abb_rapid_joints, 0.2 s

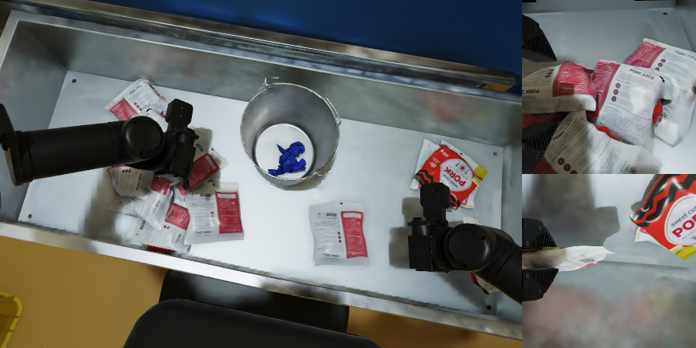R joints -38 -61 84 -99 -108 35 -87, 286 -472 125, 9 -72 -68, 9 -68 73, 18. L joints -58 45 -99 -88 128 28 85, 357 328 85, -1 58 -82, 1 -82 -58, 74. Camera 159 3 991, 24 5 -97, 19 -98 0
T_ROB_R: MoveAbsJ [-38.4,-61.5,84.4,-99.4,-108.3,35.5,-87.1], vmax, fine, tool0;
T_ROB_R: g_MoveTo 18.3;
T_ROB_L: MoveAbsJ [-58.3,45.4,-99.2,-88.2,128.4,27.5,85.2], vmax, fine, tool0;
T_ROB_L: g_MoveTo 73.9;

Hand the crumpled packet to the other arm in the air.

T_ROB_R: g_MoveTo 0.0;
T_ROB_L: MoveAbsJ [-58.4,45.4,-99.4,-88.2,128.5,27.4,85.2], vmax, fine, tool0;
T_ROB_L: g_MoveTo 74.7;
